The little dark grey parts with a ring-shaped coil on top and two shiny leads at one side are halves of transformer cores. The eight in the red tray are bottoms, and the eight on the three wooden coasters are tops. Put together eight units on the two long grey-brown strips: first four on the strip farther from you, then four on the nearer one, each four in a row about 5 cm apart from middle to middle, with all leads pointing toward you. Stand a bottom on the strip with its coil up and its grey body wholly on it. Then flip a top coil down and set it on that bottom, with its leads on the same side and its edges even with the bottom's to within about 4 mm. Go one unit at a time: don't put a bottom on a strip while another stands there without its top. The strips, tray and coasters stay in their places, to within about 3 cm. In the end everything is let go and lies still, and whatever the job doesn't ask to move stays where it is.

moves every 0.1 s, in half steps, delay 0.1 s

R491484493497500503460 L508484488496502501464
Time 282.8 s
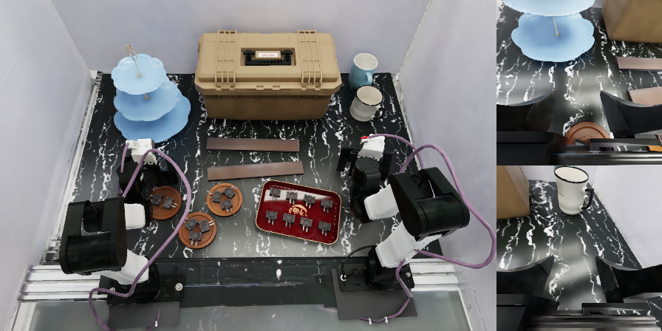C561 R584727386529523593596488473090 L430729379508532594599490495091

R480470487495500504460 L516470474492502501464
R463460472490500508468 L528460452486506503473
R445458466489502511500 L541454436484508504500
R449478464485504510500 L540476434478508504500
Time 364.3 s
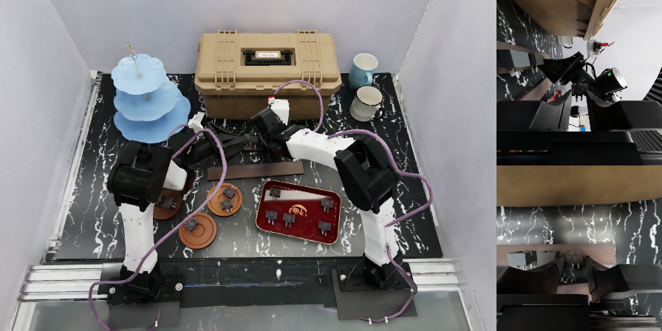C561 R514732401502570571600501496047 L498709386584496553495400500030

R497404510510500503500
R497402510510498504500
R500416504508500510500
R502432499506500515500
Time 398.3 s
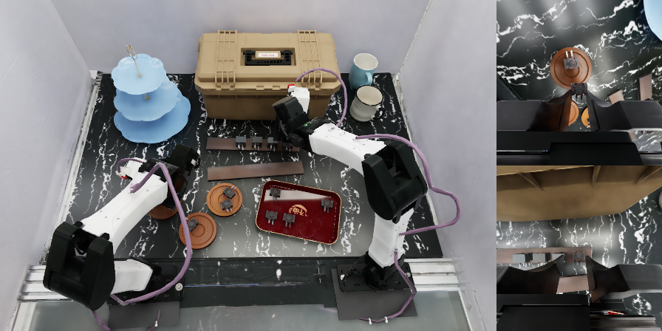C561 R526719402500567574600505495047 L444724348461584538538478590031

R488464481488496535512 L587476545533516448490
R477460479487496548509 L590470548536518445490
R469460476487496553500 L594464551538518444490
R464466469483494554500 L594458553540518443490
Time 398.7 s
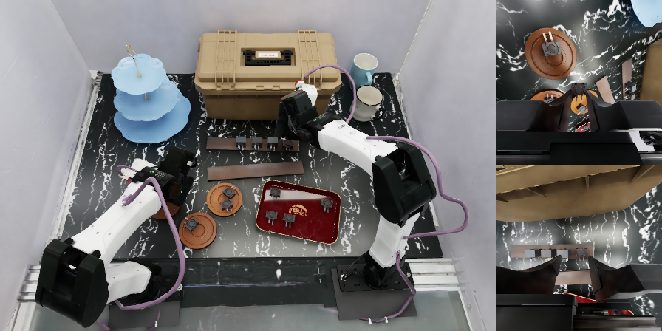C561 R525713402488569571597523495058 L453722352481585550537459584031

R462474464481494555500 L598454556542520442490
R463480461479494554500 L598450556542518442490
R462482459479494556500 L600446557543518440490
R460476464482494557500 L601438559544518439490
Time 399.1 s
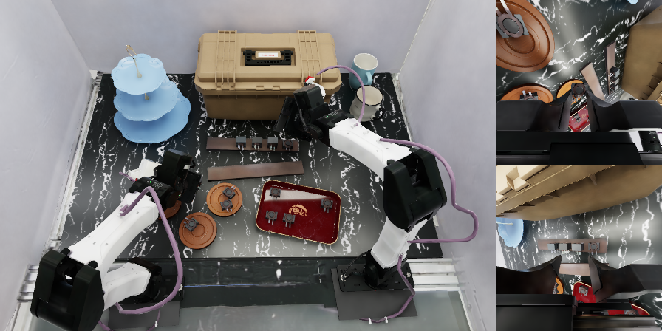C561 R522708398470569566589546493058 L463720356501579562532441575031

R461470466483494559500 L602434556546520438490
R458462470484494558500 L604428555548520438490
R457460472487494559500 L604422555549520435490
R456458470487494559500 L606420554549520435490
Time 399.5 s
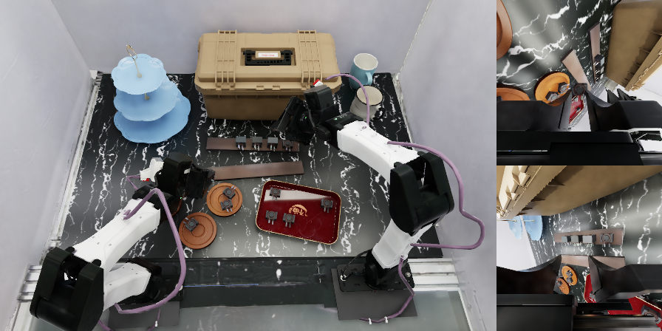C561 R519704395453565560575565487058 L473717362521566572521425563031

R458458470487494559500 L603420553547522436490
R458456471488494561500 L603414551550522437490
R459452473488494561500 L601406548552522436490
R460452475488492561500 L600400544554522435490
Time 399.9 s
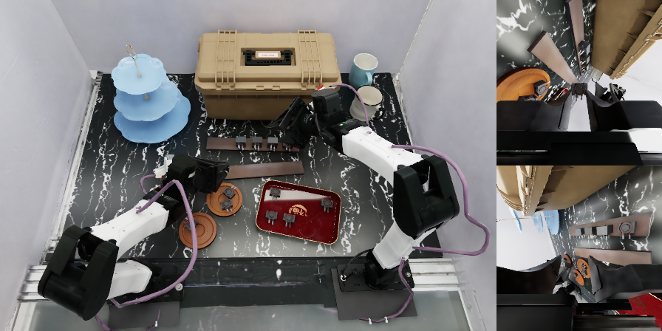C561 R516700392438556555556581481058 L484715368537550579507414551031

R463452478490492560500 L598394540555522433490
R467456477493492552500 L590392535557522432490
R469464476494494545500 L580390528557522432490
R469470476499494530500 L565392517553522440490
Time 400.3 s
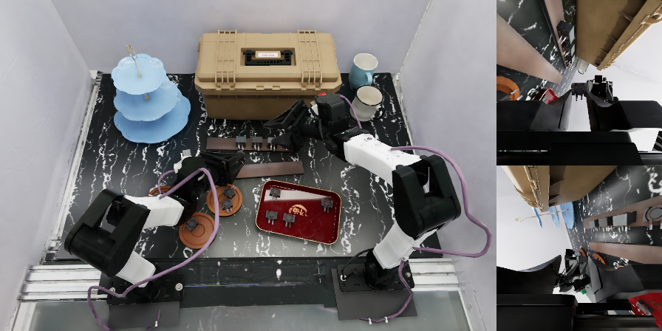C561 R513697390426543552536590475058 L496713375550529582490408539031

R471474475502494521500 L551390510551520445490
R473480476505494513500 L537390500543518457490
R472486473504494509500 L529396497538514465490
R468492468504492505500 L526408494531514475490
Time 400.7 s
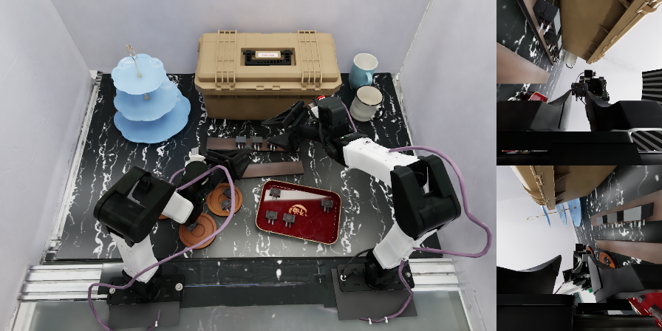C561 R511695389424538552529592474058 L499709377555512583477407529031

R468494468501492504500 L524422495526512479490
R474496472503492503500 L524434495521512483490
R477498475503494503500 L522438496519512484490
R480498476503494503500 L519446494518510486490
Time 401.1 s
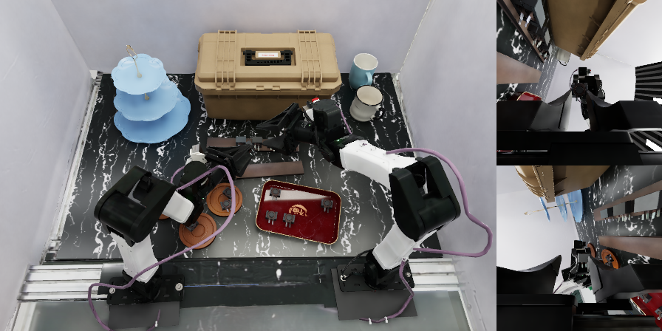C561 R508694386422538549528592475058 L501704377557505582473407525031

R480500476503494501500 L511462496513508490490
R482498477503494501500 L505480496509504494490
R482498477503494501500 L501492497
R480498478503494501500
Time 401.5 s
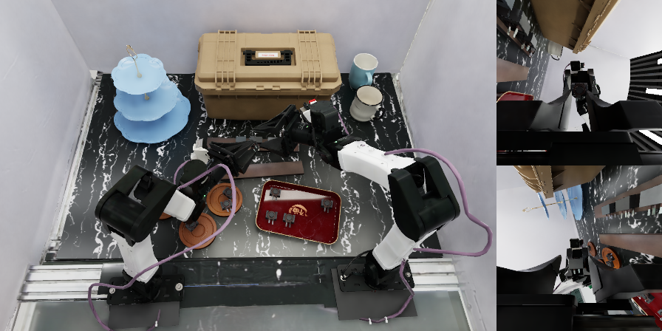C561 R506694385421538548529592475058 L503699376560498580470407520031

R482500477503494501500
R485500480
R490500485 L498504501
R493500488 L498504501
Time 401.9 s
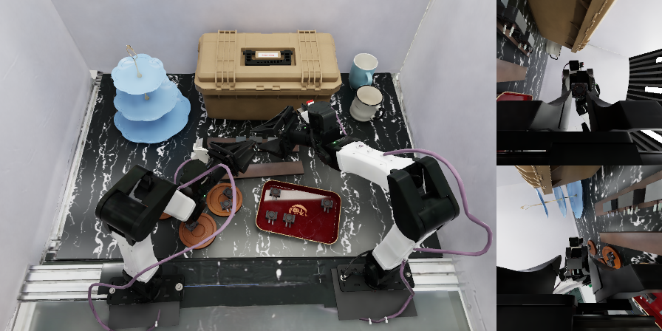C561 R505694384420538547529592475058 L503698376560497580469407520030

R493500488 L498504501
R494498490 L498504501
R495496493 L498504501
R497496499 L498504501
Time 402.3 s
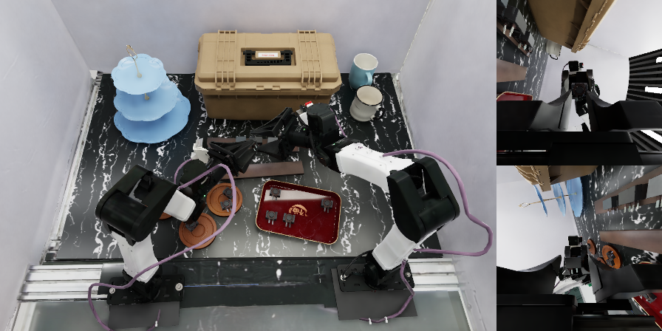C561 R504694382419537546529593476058 L503698376560497580469407520030

L498504501
L498504501
L498504501
L500504500
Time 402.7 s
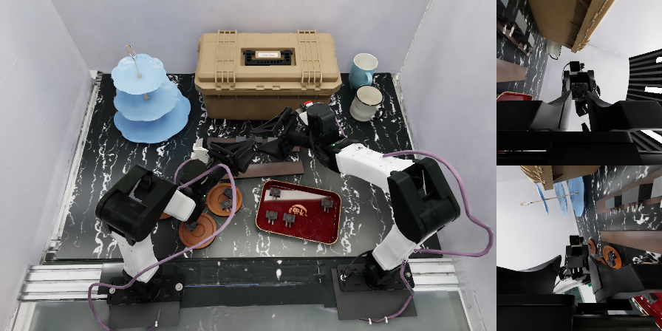C561 R504694382419536546529593477058 L503698376560497580469407520030

hold
hold
hold
hold
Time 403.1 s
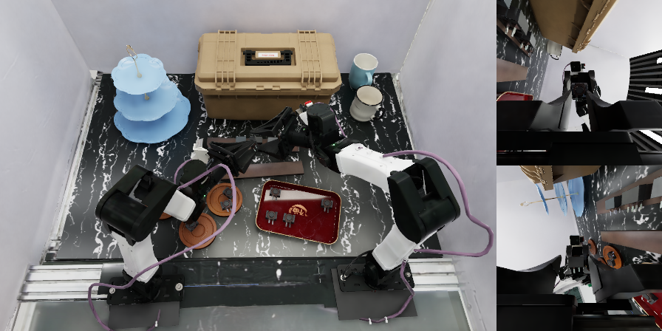C561 R504694382419536546529593477058 L503699376560498580470407520030

hold
R500502500500500500462
R502502499500500500462
R500502500500500500471
R500500500500500500490
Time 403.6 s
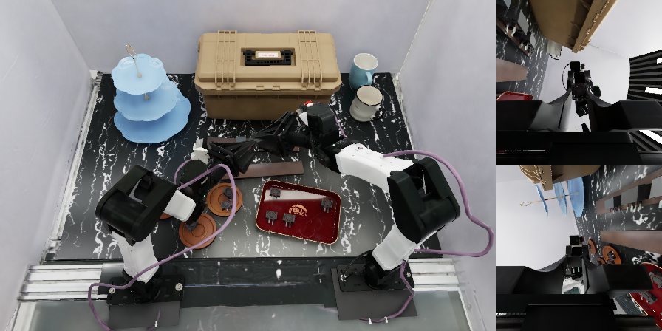C561 R504694382419537546529593477031 L503699376560498580470407520031

R500500500500500500491
R500500500500500500491
L500500500500500500520
L500500500500500500520
L500500500500500500517
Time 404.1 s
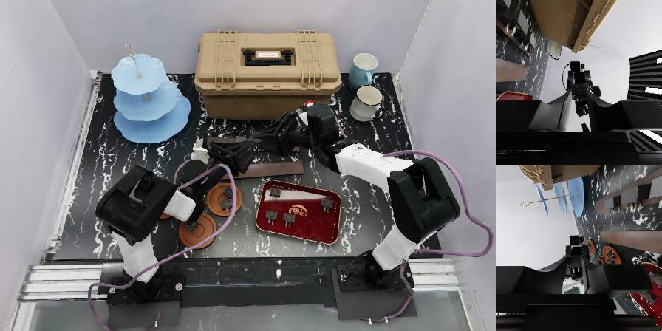C561 R504694382419537546529593477030 L503699376560498580470407520048

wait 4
R506500504 L494500496
R510498509 L490502491
R517498515 L486502486
R524498523 L480502482
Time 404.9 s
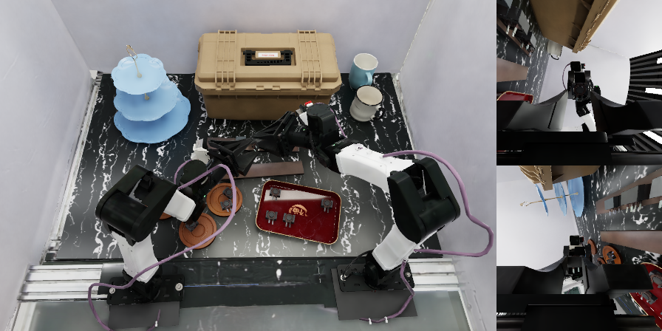C561 R504694382419537547529593477030 L503700375560499580470407521049

R527500524501500493490 L477496481502500506500
R527502524503498486490 L477490481503502512500
R524508523508496471490 L478494478502504527500
R525512524512496461490 L478510477497504540500
